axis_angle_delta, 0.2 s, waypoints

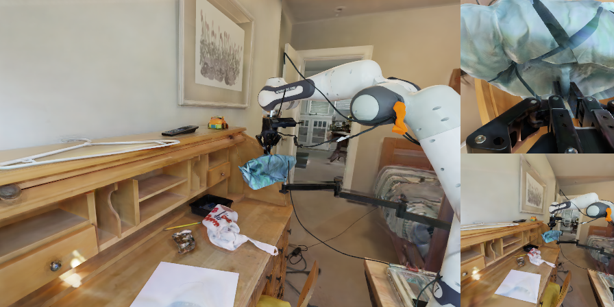R 573 -479 331, 5 -11 -99, 78 63 -3, 9. Camera 403 610 550, 31 -93 -21, -95 -32 3

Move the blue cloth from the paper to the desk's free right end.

position: 1.3 -0.6 -4.0; rotation: 0.27 -0.30 0.92 4.7; gripper: 0.0
